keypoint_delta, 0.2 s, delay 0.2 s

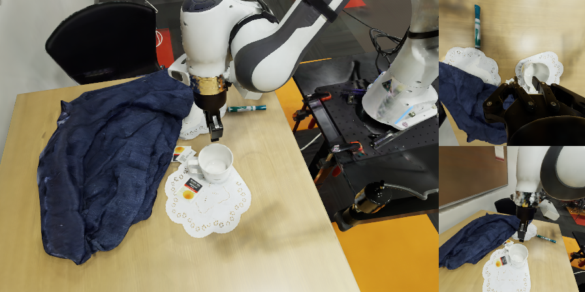R -17 591 415, 3 100 -6, 23 -6 -97, 44. Camera 731, 0 85 53, 100 0 0

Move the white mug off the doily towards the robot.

R497500497501500494499500502
